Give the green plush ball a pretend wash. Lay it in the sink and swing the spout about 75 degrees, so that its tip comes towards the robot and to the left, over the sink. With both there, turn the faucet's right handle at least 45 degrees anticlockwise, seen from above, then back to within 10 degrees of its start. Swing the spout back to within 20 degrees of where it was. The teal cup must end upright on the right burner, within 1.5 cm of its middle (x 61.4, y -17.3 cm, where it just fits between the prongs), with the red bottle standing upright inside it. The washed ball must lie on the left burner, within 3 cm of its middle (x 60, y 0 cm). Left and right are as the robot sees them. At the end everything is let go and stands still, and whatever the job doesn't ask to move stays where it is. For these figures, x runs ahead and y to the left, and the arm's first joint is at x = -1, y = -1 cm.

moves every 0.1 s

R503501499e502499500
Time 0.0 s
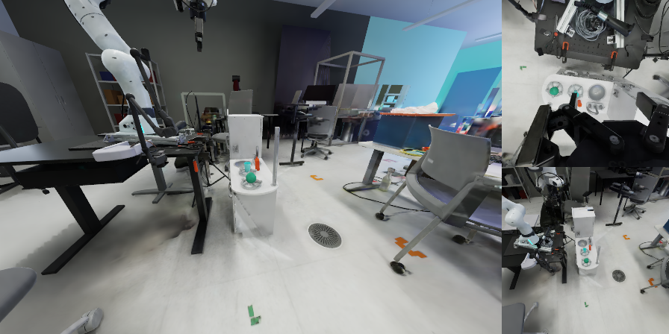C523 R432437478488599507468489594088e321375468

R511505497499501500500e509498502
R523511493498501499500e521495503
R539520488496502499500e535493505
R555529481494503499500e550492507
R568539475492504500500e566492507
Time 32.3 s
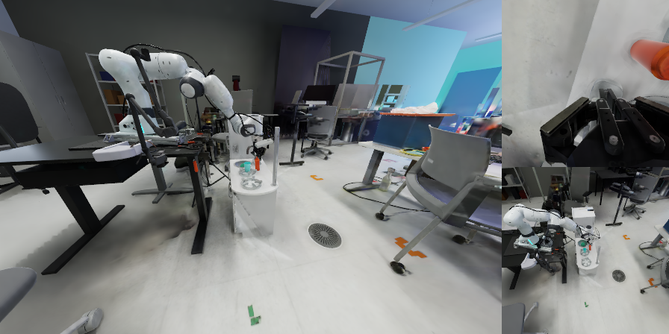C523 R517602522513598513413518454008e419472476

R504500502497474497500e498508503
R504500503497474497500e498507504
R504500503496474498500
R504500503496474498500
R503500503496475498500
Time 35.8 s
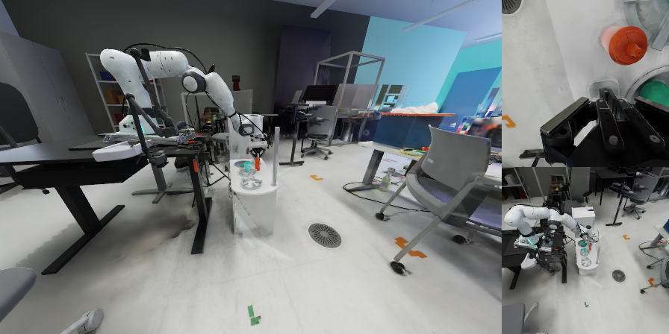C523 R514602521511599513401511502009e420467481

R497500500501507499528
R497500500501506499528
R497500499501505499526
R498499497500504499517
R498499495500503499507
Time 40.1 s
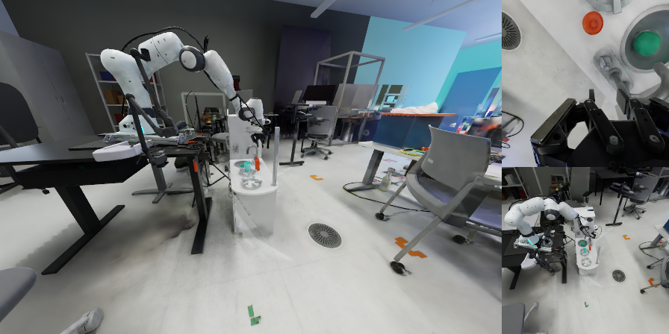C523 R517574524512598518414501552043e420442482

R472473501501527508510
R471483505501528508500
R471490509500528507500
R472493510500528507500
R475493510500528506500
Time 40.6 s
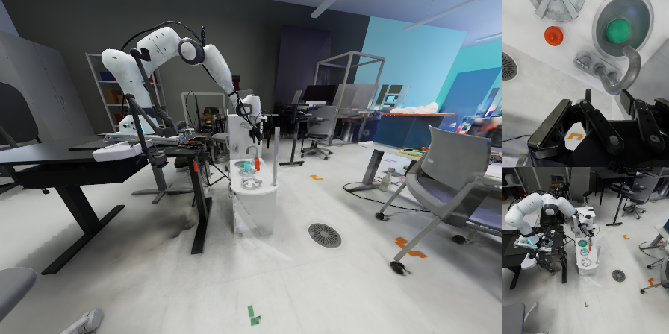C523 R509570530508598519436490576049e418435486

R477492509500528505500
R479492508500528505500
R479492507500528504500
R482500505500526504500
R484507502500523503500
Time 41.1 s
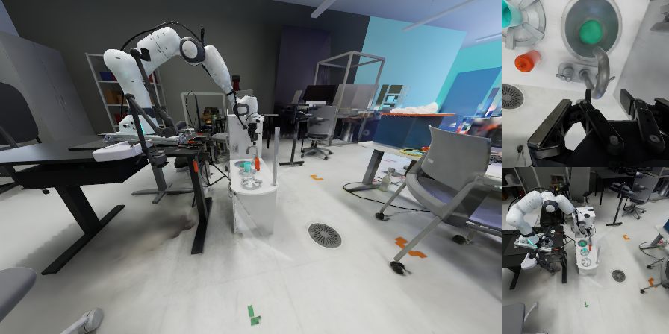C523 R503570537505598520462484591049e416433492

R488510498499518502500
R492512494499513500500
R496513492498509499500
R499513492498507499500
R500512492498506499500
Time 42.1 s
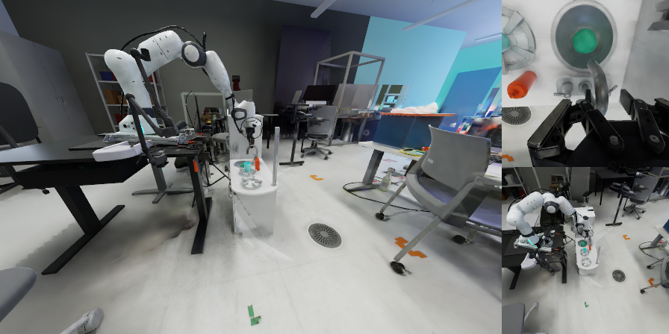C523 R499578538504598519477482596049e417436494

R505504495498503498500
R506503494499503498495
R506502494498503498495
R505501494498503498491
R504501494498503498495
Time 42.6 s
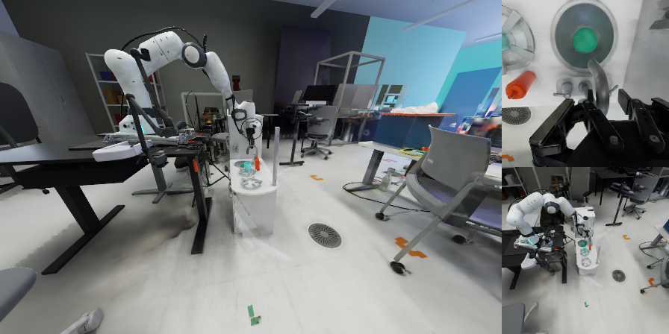C523 R499579538505598519477482596040e417437494

R504501494498503498491
R503501495499503498495
R502501497499502499480
R500501499500501499485
R499500499500500500486
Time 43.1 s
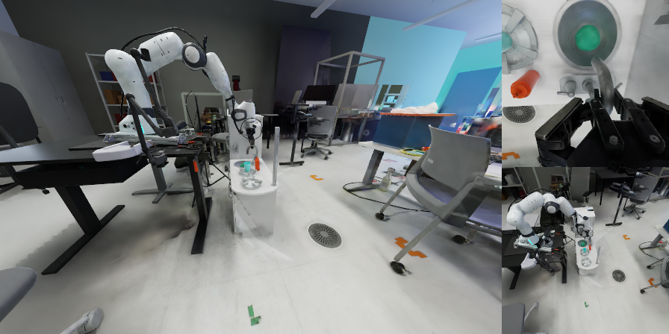C523 R500580536507598518479484596022e416437495

R499500500500500500495
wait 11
R499500498500496499500
R500500496499492499500
R501500493499484497500
R502500490498478496500
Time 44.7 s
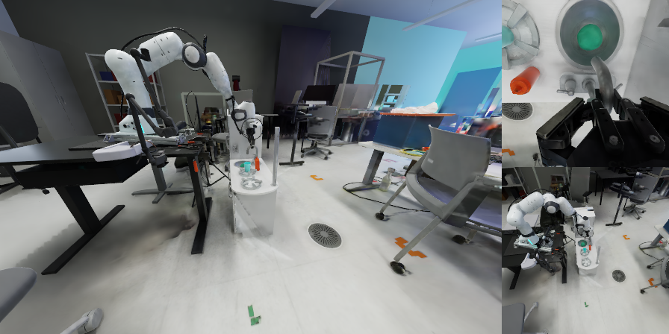C523 R501580536507598518472485595020e417437495

R503500488498473495500
R504500487498471495500
R505500487499470495500
R506500487499470495500
R507500487499470495500
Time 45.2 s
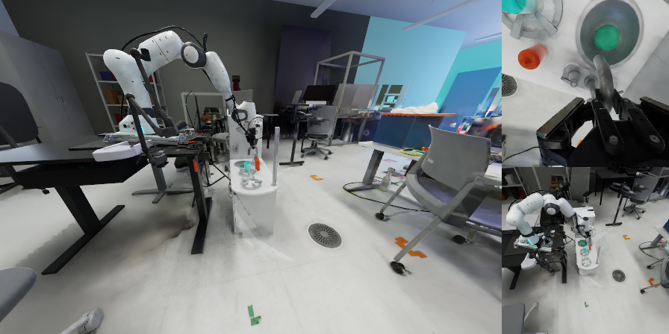C523 R502580533508598518441490580020e418438490

R508500487498470496500
R509500488498470496500
R510500488498469496500
R511500489498469496500
R511500490497469496500
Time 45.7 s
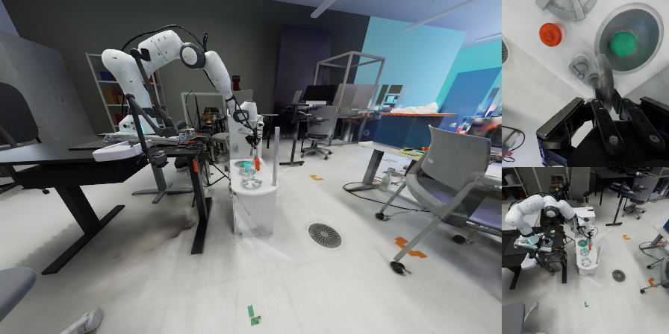C523 R505580530509598518417497556020e419440485

R512500491497469496500
R512500492497469497500
R510500493498477498500
R510500494499478498500
R510500495498477498500
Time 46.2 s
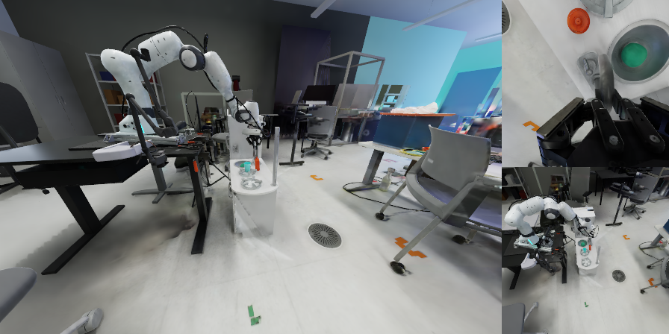C523 R508580528509598518405503531020e420442482

R509500495499480498500
R509500496499480498500
R509500496499480498500
R508500496499483499500
R507500497499486499500
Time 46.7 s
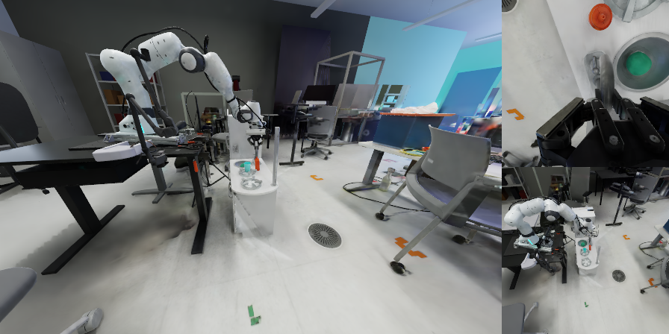C523 R511580527508598518401507509020e421444480

R506500497499490500500
R505500497499492500500
R504500497500494501528
R503500497500495501528
R504500498500496501526
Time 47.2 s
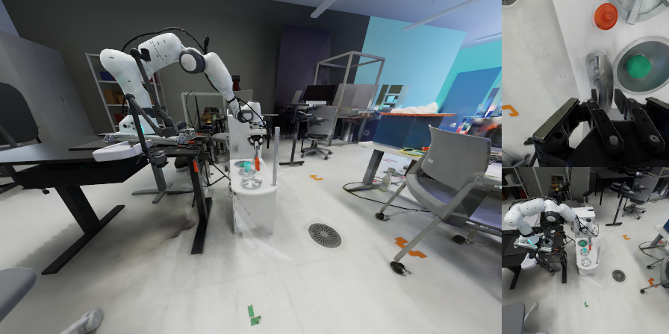C523 R511580528508598518400507503036e421445480

R505499497500497501517
R506498497500498500507
R505499497
R502500499
hold
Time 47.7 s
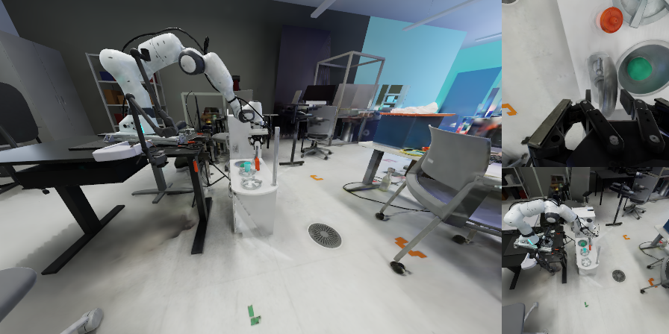C523 R512580526507598518400507501048e421446478

R499500502
hold
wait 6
R500489499
R500478499
R495469491499506502540
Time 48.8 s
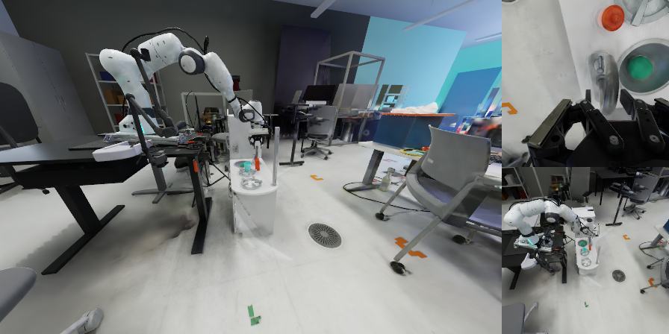C523 R513578527508598518400508501049e421445478

R488462483499511504540
R479470473498518506538
R472479465498523507528
R468488460498526507519
R467493460498527507510
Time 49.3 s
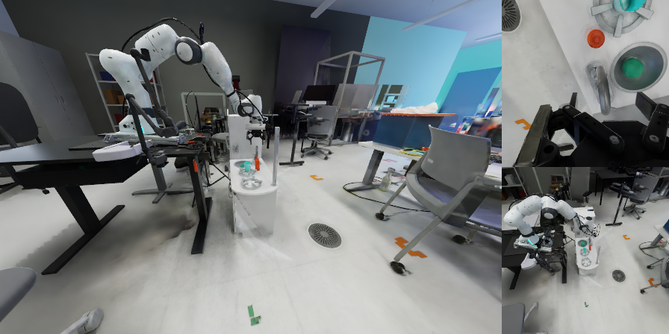C523 R510571518506599514403502522087e419435476

R468494461499528506500
R470493462499529505500
R471492463498529504500
R472491463498529503500
R473491464498529503500
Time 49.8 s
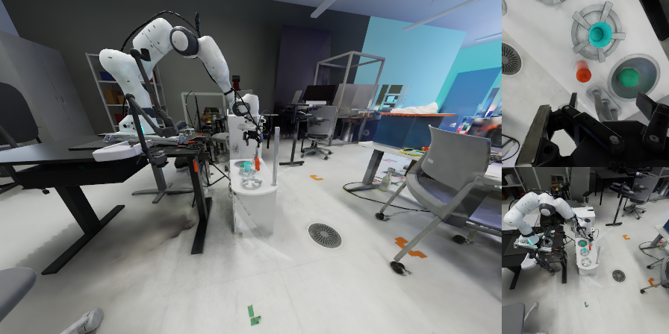C523 R502572504502600509415497553088e417429475

R473492465498529503500
R475497468497529502500
R476503470497529502500
R479513475497529502500
R482520479497529501500
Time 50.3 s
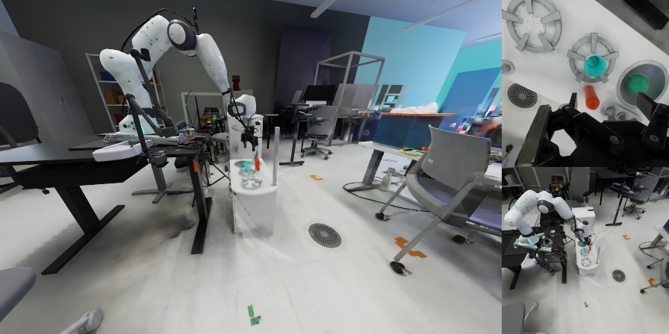C523 R495574492500600504438497578088e416425475

R488516487497521500500
R492520492498518499500
R496522495498516499500
R498524495499515499500
R500523494499513499500
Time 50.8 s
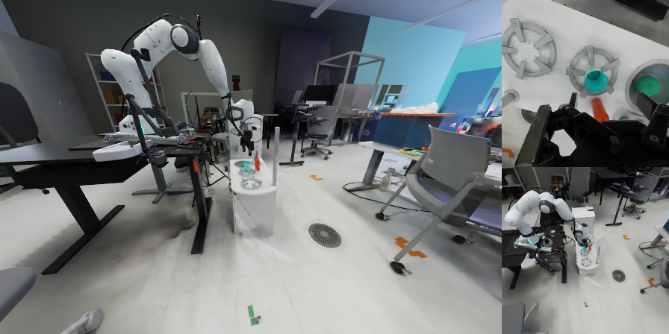C523 R491581490499600501452498588088e417428478

R503517495499511498500
R503514495499510498500
R503512496499509498500
R502511497499509498500
R501511497499508498500
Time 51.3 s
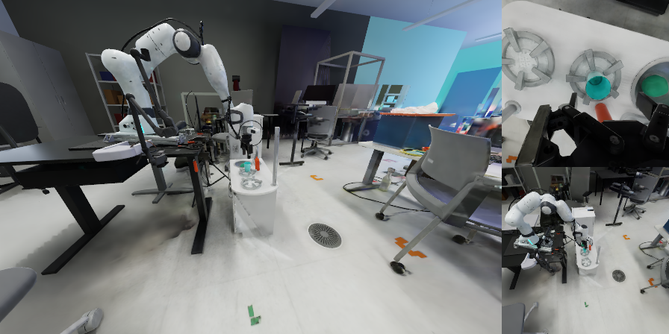C523 R490586489498600500460499592088e418432480

R502509497499507498500
R503506497500506498500
R505504497500505498500
R505503497500504498500
R505503497500504498500
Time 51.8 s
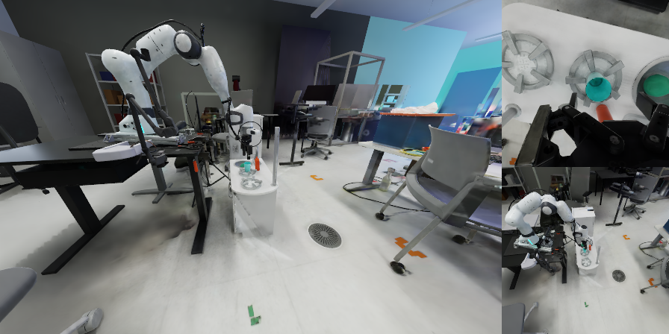C523 R490587489498600500463499593088e418433481

R504503497500504498500
R505505498500503498500
R505506499
R504505500
R503503500
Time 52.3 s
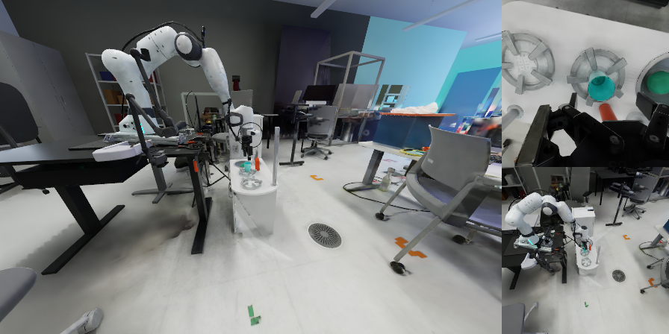C523 R491589488500600500465500594088e419435481

R502501500
hold
hold
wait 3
R499510499
R499517498
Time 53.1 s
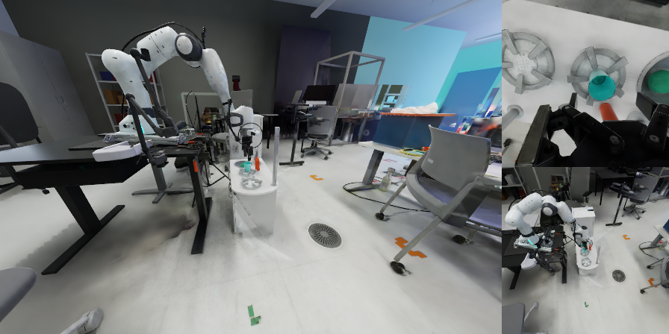C523 R492590488500600500465500594088e419436481

R500518498
R501520499
R502518500
R503516500
R503514500
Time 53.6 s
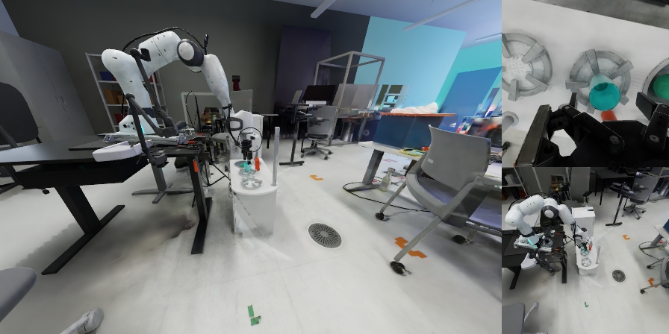C523 R491596488500600500465500594088e420441482

R503511500
R503510500
R502510500
R502508500
R502506500
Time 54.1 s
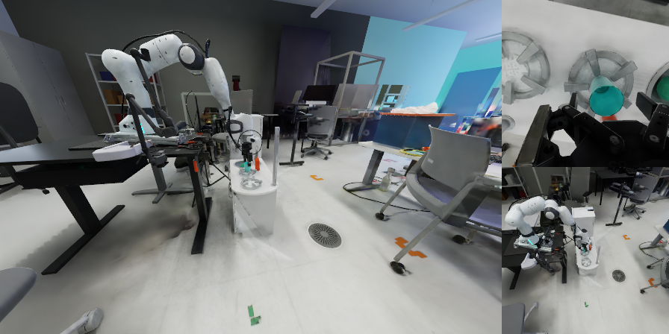C523 R491599488500600500465500594088e420444482

R502504500
R502502500500500500493
R501502500500500500493
R501501500500500500487
R501501500500500500493
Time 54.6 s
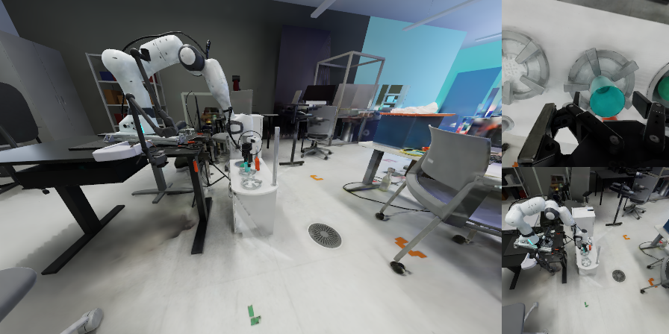C523 R492600488500600500465500594076e421446482

R501501500500500500487
R500501500500500500494
R500501500500500500488
R500501500500500500494
R500501500500500500460
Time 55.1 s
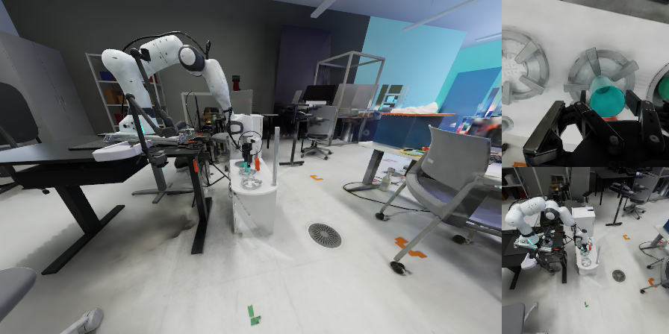C523 R492601488500600500465500594061e421446482

R500500500500500500460
R500500500500500500460
R500500500500500500460
R500500500500500500460
R500500500500500500460
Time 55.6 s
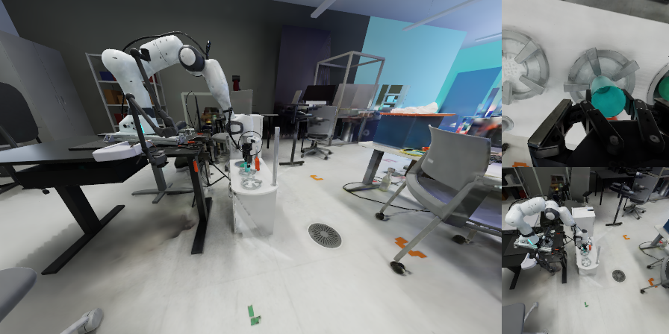C523 R492601488500600500465500594048e421446482

R500500500500500500460
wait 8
R500489500
R500478500
R500469500
R498462500
R496467487
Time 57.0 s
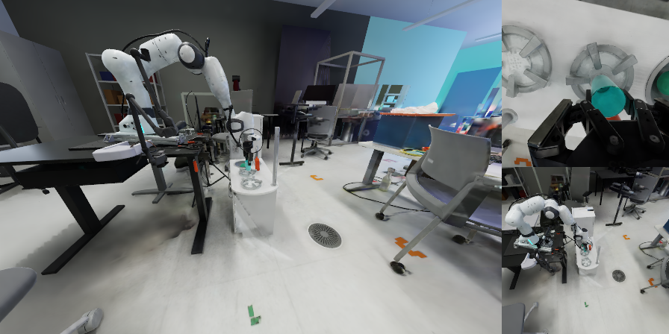C523 R494596488502600500466501594048e420443481

R495474475
R493483462500500503490
R492490454501499504490
R493492451502498504490
R494492464502498503490
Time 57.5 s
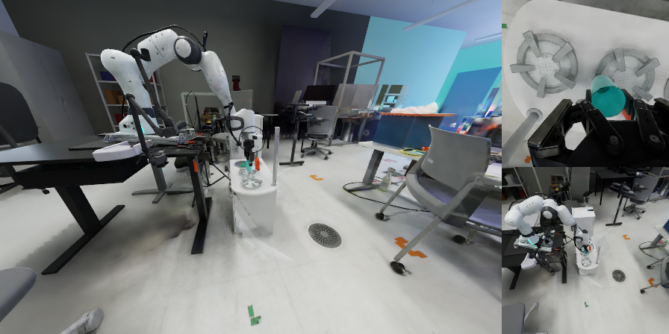C523 R496593473502600498467503594048e420440476

R497491466502498503490
R499491467502498503490
R501492462502497503490
R500493468502497502490
R501495466502497502490
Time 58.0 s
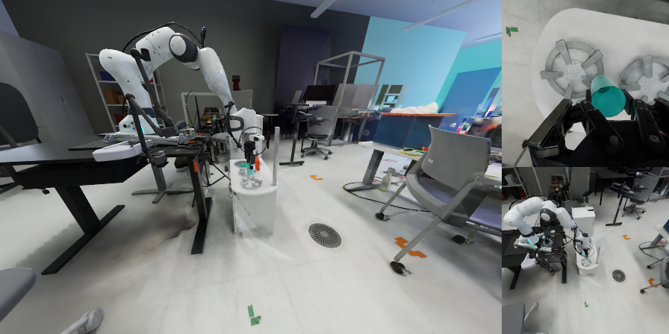C523 R497592459502600498467503595048e420440468

R500498469502497502490
R501500471503497502490
R501501475503498502490
R501502480503498502490
R500505487502498502490
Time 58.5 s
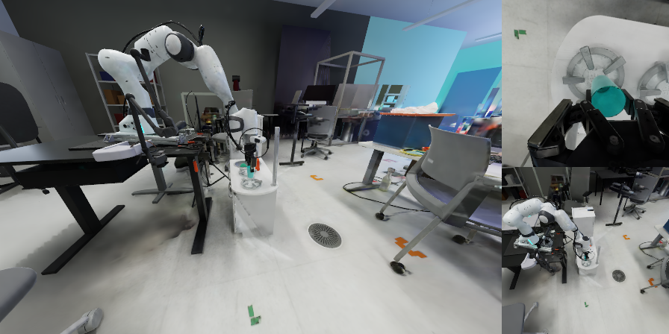C523 R498592448501600498468502595048e420442463

R499508493502497502490
R498509496502497502490
R497509497502497502490
R497507496502497502490
R498504497502497501490
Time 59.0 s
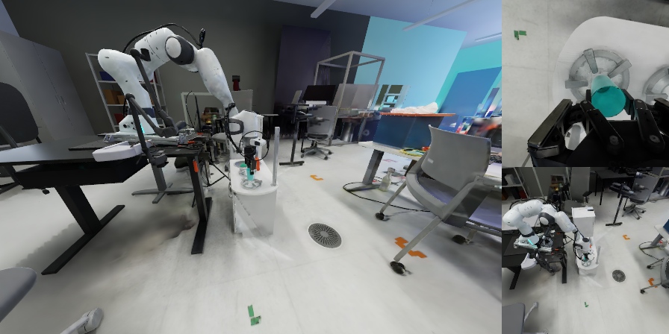C523 R498595446501600498467502595048e420444462

R499502497502497501490
R500500498502498501490
R500499499502498501490
R500500500502498501490
R499500500502498501490
